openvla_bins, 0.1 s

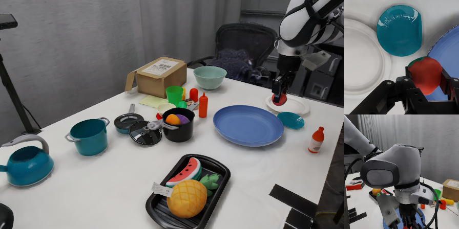R 404 -61 835, 1 86 50, -74 35 -57, 41. Camera 500, -2 -85 -53

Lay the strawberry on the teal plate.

135 130 130 128 128 128 2
